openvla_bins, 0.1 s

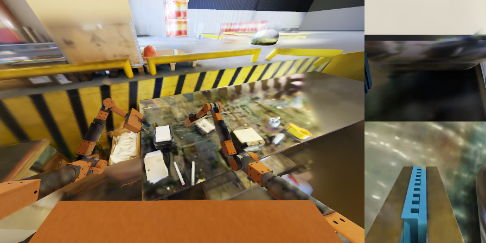R 70 13 841, -25 32 91, 85 -39 37, 0. L -250 52 746, 60 52 61, 17 66 -73, 64. Base. Camera 704, -2 -74 -67

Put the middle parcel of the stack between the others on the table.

107 133 115 131 131 135 0 128 128 128 128 128 128 187 128 128 128
